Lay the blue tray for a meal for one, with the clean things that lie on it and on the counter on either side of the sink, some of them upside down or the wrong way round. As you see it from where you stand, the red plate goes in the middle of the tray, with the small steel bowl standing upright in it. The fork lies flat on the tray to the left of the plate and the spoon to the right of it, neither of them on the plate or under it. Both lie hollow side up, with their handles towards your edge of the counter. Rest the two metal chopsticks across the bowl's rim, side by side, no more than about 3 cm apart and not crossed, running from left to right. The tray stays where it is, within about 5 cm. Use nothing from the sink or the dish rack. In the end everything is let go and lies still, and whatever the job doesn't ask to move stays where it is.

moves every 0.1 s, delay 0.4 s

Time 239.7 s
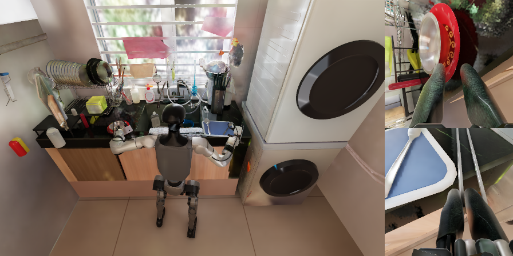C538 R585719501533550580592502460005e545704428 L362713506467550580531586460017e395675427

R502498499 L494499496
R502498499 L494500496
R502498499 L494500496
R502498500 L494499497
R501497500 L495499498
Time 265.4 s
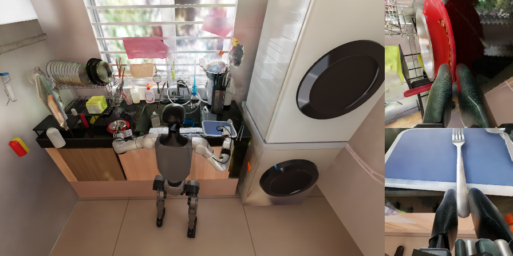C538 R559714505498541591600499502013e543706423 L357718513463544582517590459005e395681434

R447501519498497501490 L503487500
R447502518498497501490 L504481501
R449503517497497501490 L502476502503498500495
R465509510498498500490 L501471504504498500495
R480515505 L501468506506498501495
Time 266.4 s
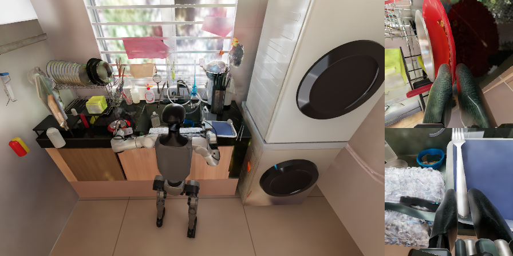C538 R528716517495544590600500506013e533712436 L361713511464549580518587455005e394676431

R496502500 L496487505505498502495
R496502500 L497490503504499501495
R496502500 L497493502503499501495
R497501500 L499496502
R498501500
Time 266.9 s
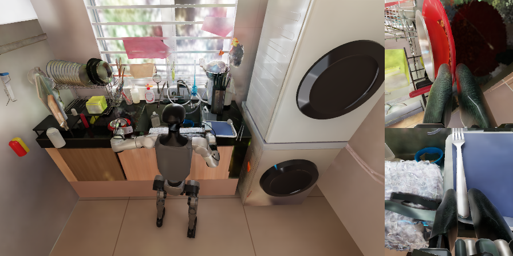C538 R528718517496543590600499505013e533713434 L360711512464547581518588456005e394675431

hold
hold
hold
hold
R500501500500499501514 L512499502500505500495
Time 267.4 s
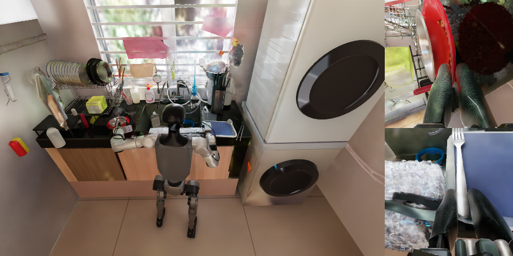C538 R527718517495542590600500506013e532713434 L360709513463545581517589459005e394675431

R500501500500500501508 L524498504500509500495
R501491496500500500506 L541495507500516500495
R502482492 L551491510501519500495
R499474490502497497504 L556490510501521500495
R496469492505493494500 L557490510501521500495
R491474496508486487500 L557492508501521500495
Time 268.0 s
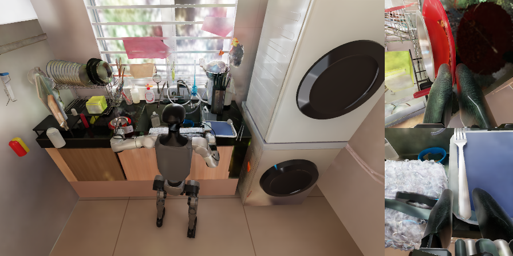C538 R527718517494543590600501507021e533712434 L366709513469546584515589457005e394674430

R485479499511480482500 L557494507501521500495
R481483501513477478500 L556496505500520500495
R481484501514476477500 L556496504500520500495
R481485501514477477500 L557498503499520500495
R483486501514477477500 L556499502499520499495
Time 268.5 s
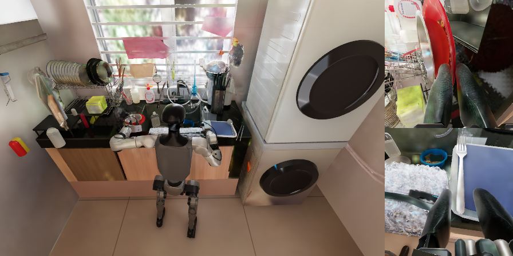C538 R525709514487540591597486519024e538709434 L389705518496545589501590455005e394671430

R482486501513478476500 L556500501499519499495
R483486501513478475500 L555502500498519499495
R482485501514478475500 L555503499498519499495
R483486500514478475500 L554505498498518500495
R482486500514479474500 L554508496497518500495
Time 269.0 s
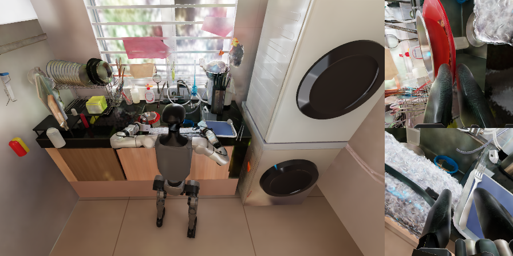C538 R516705513467532589574450545024e547701432 L413702521523544587488590458005e394670434

R483486499513479474500 L554510495496518500495
R483487499513480473500 L554511495496518500495
R483488499513481473500 L555511495496518501495
R482488499513481472500 L555509495497518501495
R483489499513482472500 L554509495497518501495
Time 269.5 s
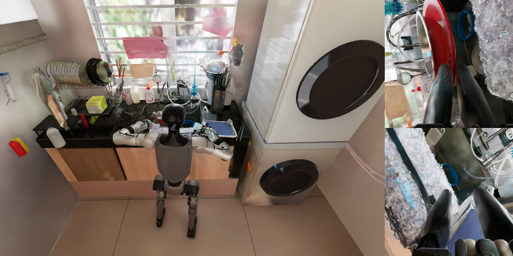C538 R508701512452532582538423552024e551694435 L435700522544542579478591464005e395671442

R487491499511485475500 L547508495497516501495
R490492500509488479500 L541507496498514501495
R496494501506494488500 L524506496499508501495
R501495502504498494500 L513504496499504501495
R503495503 L506501496
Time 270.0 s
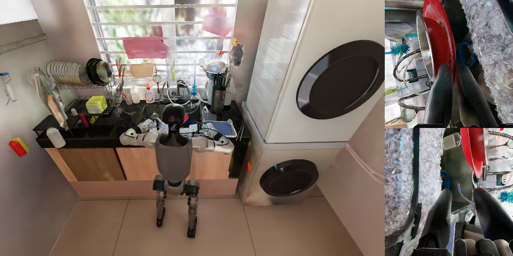C538 R497697510443540571485409539024e553687442 L460701522564543563469590470005e399681453

R503494503 L506499497
R503493503 L507498497
R503493503 L507497498
R502493503 L506497498
R502495503 L504498498
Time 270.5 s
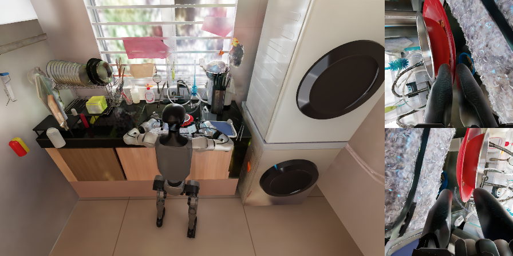C538 R496697510443544569474410535024e553685444 L465703522567545559466589470005e402684457

R501497502 L502500499
hold
hold
hold
hold
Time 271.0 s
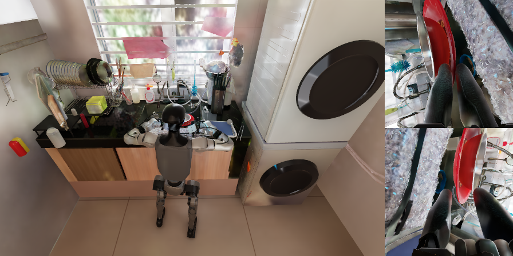C538 R496696510443543570474410533024e552685445 L466702521568545558466589471005e402684457

hold
R496506506
R491513512
R488517516
R488518516
R490515514
R490513513
R493508508
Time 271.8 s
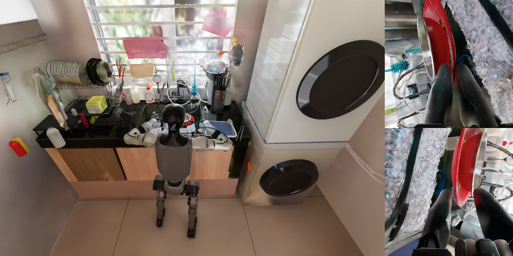C538 R493698514443542571474409533024e550687447 L466703521568545558466589471005e403684457

R496504503
R499502500500499500476
R498500499500499501476
R498500499500499501488
R498500499500499500493
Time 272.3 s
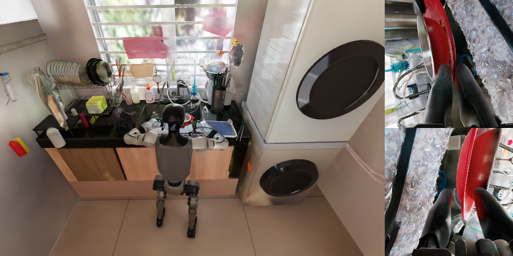C538 R490703519444543571473410534024e547690452 L466703521568545558466589471005e403684457

R498500499500499500493
R498500499500499500493
R498500499
R498500499
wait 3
L500500500500500500524
L500500500500500500524
L500500500500500500518
R501497502 L499502499
R502496502 L499502499
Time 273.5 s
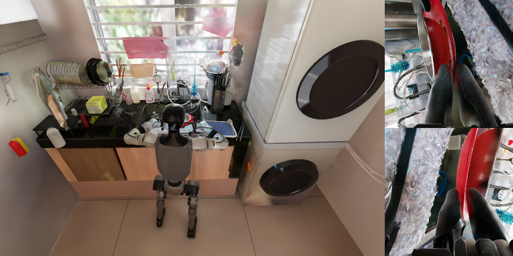C538 R490703519444543570473410534008e547690452 L466702521568545558466590471010e403684457

R501497502 L499502499
R501497502 L499503499
R501499501 L489497491
L480491484
R513500500500507500493 L473482477498496496500
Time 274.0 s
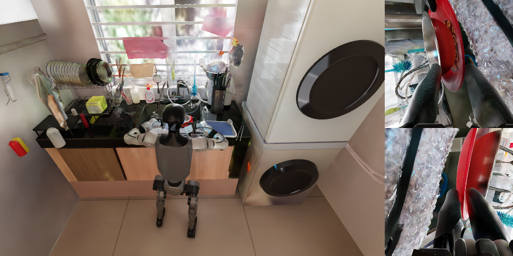C538 R490703518443544569472410534008e547690452 L466702521568544558466590472028e402684457

R525501498500513500493 L474475476497493491500
R539500497500519500493 L477476480495486485500
R546498498501521500493 L481475487494481481500
R551497497501522500493 L483477491493478479500
R553497497502523499493 L481477492494477480500
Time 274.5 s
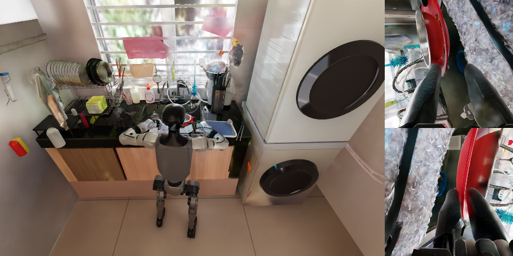C538 R493703518447543573475410536008e548690450 L456701514565547560468588466028e397678448

R554499496501522499493 L482479494495479482500
R554500495501521500493 L482482494495481485500
R555503495501519500493 L489490497496488491500
R554505494501518500493 L494497498497494496500
R554508495501517500493 L498502500
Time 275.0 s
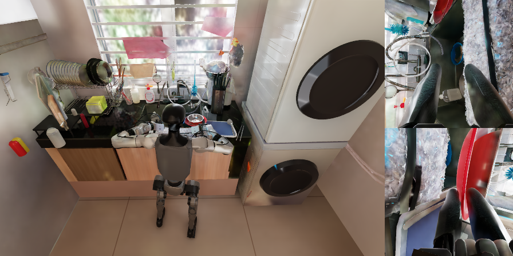C538 R514704517474544586488410542008e553689439 L447694508556538574506587451028e394672435

R555511495501517499493 L498503500e499493499
R548512495501514499493 L498504499e499492500
R541512495500511499493 L498503500
R525507497500506499493
R513503499
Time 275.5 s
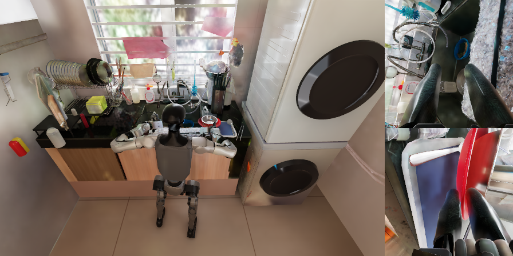C538 R537708514498543590500410543008e555686431 L444691507551536578517585450028e394674430

R505501499 L500502499
R503502499 L500502499
R503501499
R503502498
R502502499
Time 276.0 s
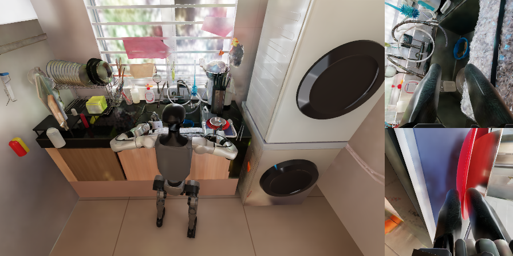C538 R547710514506542590504409542008e556686428 L444691507551537578517584449028e394673430

R502501499
hold
hold
hold
hold
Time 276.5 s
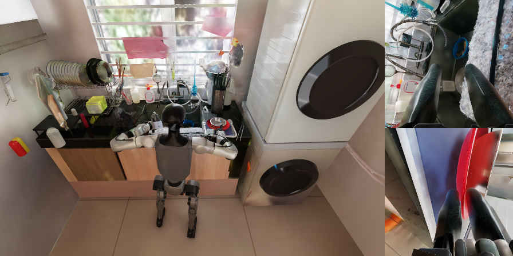C538 R547711514507543590504410543008e556686428 L444692507550537578517584449028e394673430

R501506500501500499493
R501511500503500498493
R501515500504500497493
R500517499504499497493
R500511500502499498493
R500505500
R499502500500500500514
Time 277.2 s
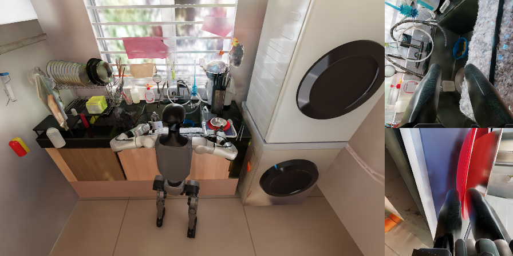C538 R548713513508540591503409540008e555687428 L444692507551537578517584449028e394673430

R499501500500500500511
R499502500500500500508
R498503499
R498503499
R499502499
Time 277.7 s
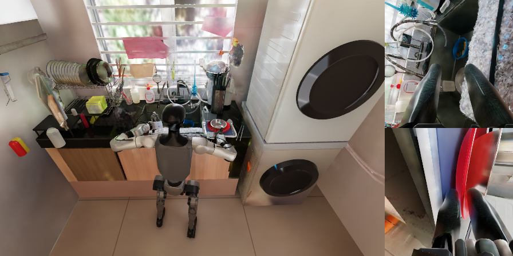C538 R548715513508537592501407538018e555689427 L444692507551537578517584449028e394673430

R498498489
R497494478
R505486474499508506500
R511481477499516512500
R522482485499524520500
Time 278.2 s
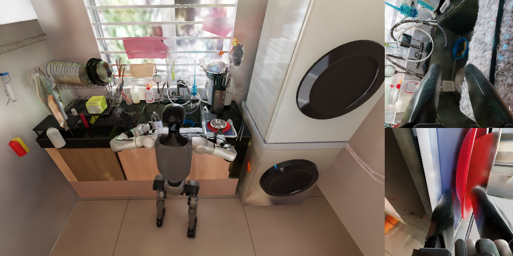C538 R548716512508538592500408538018e555688426 L444692507551537578517584449028e394673430

R530487490499529525500
R535496493500530531500
R536502493500530533500
R536506493501528534500
R536507494501527535500
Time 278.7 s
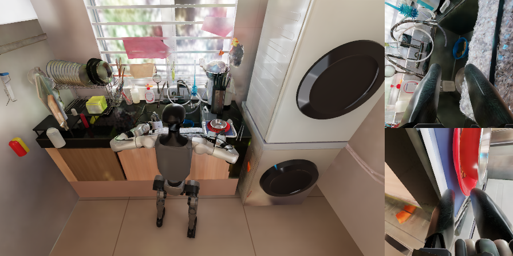C538 R554710504522542588526411537018e555686420 L444692507551537578517584449028e394673430

R533510493500526536500
R531510493500526536500
R526511491498526536500
R523511490497526537500
R518510488496527536500
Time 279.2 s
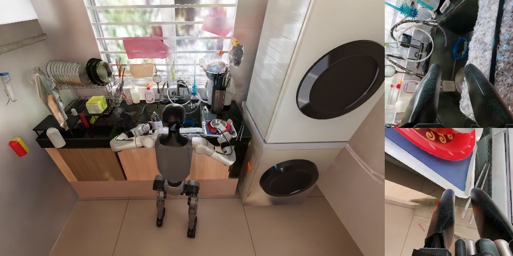C538 R569711503532553578573433516018e553693423 L444692507551537578517584449028e394673430

R513509486495528535500
R506508485494524529500
R503507486494520523500
R500506490496511513500
R498504495497504506500
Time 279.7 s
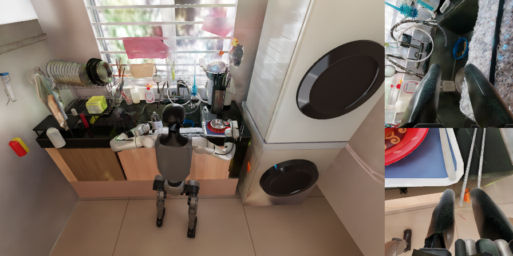C538 R581712501529570566596479481018e552694433 L444692507551537578517584449028e394673430

R498502498
R497501500
R498500502
R498500502
R498499502
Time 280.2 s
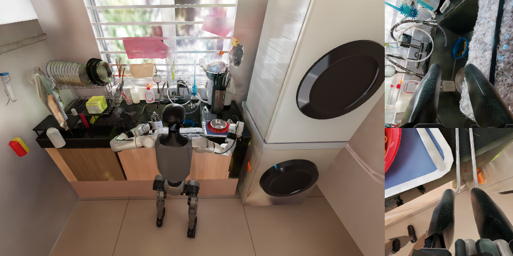C538 R584714496524579556592500460018e552691440 L444692507551537578517584449028e394673430

R499499501
hold
hold
hold
hold
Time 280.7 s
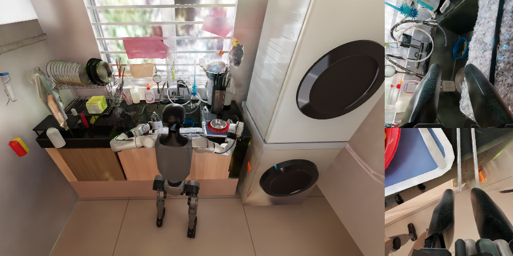C538 R583715496523580555592500461018e552691441 L444692507551537578517584449028e394673430

R502509506494501503494
R504519512487501506494
R505526509487502505500
R505532500489502503500
R503523496494501500500
R501510499
R501502500500500499488
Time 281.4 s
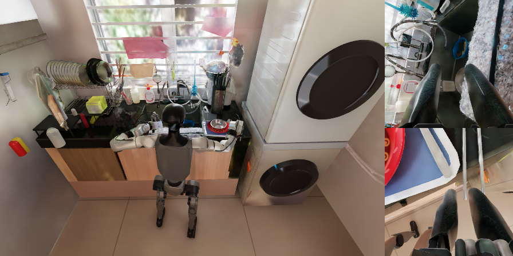C538 R584717501519585549592502461012e552688445 L444692507551537578517584449028e394673430

R500502499499500500488
hold
hold
R500502499
R500495500501501500496
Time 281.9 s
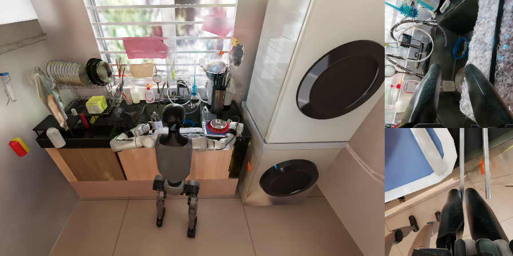C538 R584723500519587545592500460004e551687447 L444692507551537578517584449028e394673430

R499488501504501500496
R498482504511502499496
R498478507517503498496
R497478509520503498496
R498477509519502498496
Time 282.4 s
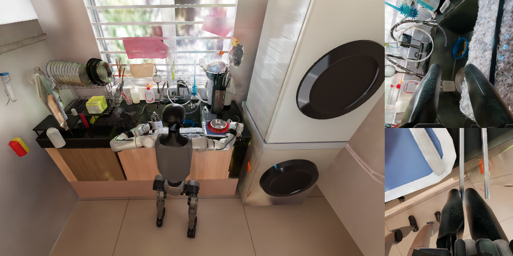C538 R584722500519587546592501460004e551688446 L444692507551537578517584449028e394673430

R500484506513501498496e499508491
R500489504507500499496
R499494503503499500496
R500495502
R500496502
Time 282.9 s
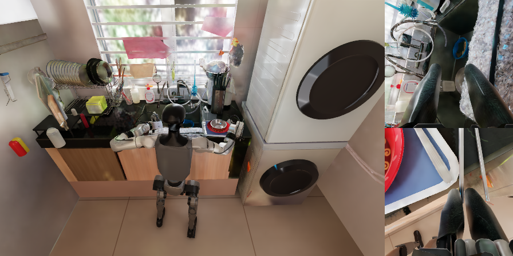C538 R584716501524575562590507456004e550693443 L444692507551537578517584449028e394673430

R500497502
R500497502
R499498501
hold
hold
